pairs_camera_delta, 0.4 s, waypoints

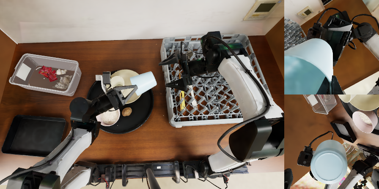R 88 -76 579, -91 18 37, 35 79 50, 91. L -29 -23 549, 89 -46 4, 13 16 -98, 4. Camera 794, 0 -37 -93

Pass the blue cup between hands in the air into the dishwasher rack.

R: position x=-59 y=+25 z=+0 rotation rx=+0.5 ry=+0.2 rz=-0.6 grip=+1 | L: position x=+0 y=+2 z=+2 rotation rx=-0.8 ry=+0.1 rz=+0.0 grip=-4
